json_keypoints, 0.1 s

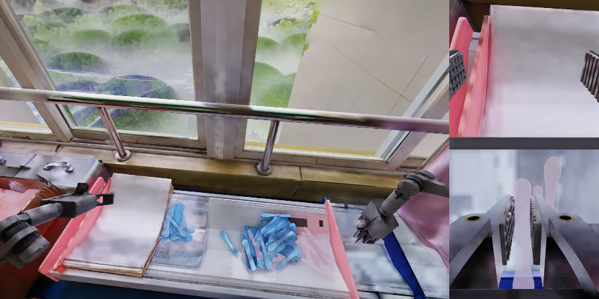R 437 -519 9, 0 -3 -100, 100 -5 1, 12. L 481 439 161, 72 0 -69, 0 -100 -1, 81. Base. Camera 58 4 808, 72 1 -69, 4 -100 3
{"right": {"points": [436.1, -514.7, 128.8, 420.7, -518.0, 8.8, 452.3, -519.6, 9.0]}, "left": {"points": [394.3, 438.7, 243.8, 480.7, 388.9, 160.2, 481.0, 489.5, 161.0]}, "base": [0.0, 0.0, 0.000]}

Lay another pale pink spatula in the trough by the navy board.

{"right": {"points": [436.0, -516.3, 116.7, 421.1, -519.7, -3.3, 451.7, -521.2, -3.1]}, "left": {"points": [394.4, 438.6, 243.8, 480.8, 388.8, 160.2, 481.0, 489.4, 161.0]}, "base": [-0.2, -0.1, 0.000]}
